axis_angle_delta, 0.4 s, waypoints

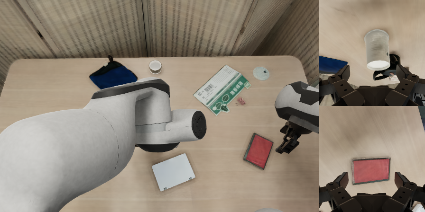R 348 -414 113, -22 12 -97, -86 46 25, 85. L 390 112 119, 24 61 -75, -93 37 0, 85. Camera 121 -3 880, 42 2 -91, 2 -100 -2

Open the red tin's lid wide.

right rotation: -0.97 0.00 0.25 0.1; gripper: 8.5
left position: -0.1 -5.2 -0.4; rotation: -0.90 0.43 -0.05 11.1; gripper: 8.1
